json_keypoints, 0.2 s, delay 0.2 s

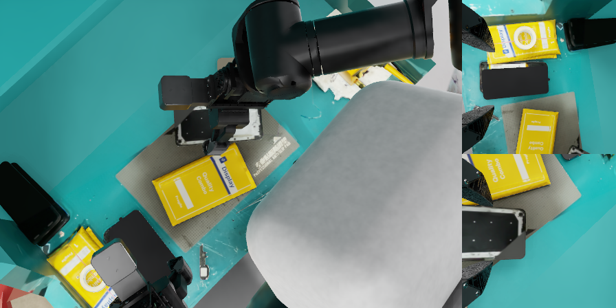R 362 -4 33, 15 31 -94, 88 -48 -2, 77. L 179 219 121, 35 0 -94, 0 -100 0, 77. Camera 136 86 1154, 13 -9 -99, -56 -83 0
{"right": {"points": [344.5, -41.0, 145.4, 319.7, 19.1, 33.5, 404.6, -27.6, 31.6]}, "left": {"points": [137.7, 219.0, 233.6, 179.3, 170.9, 121.0, 179.2, 267.7, 121.2]}}

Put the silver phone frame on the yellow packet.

{"right": {"points": [272.0, 38.2, 142.7, 237.5, 83.8, 29.6, 317.8, 72.5, 29.7]}, "left": {"points": [137.7, 218.9, 233.7, 179.3, 170.9, 121.0, 179.3, 267.5, 121.3]}}
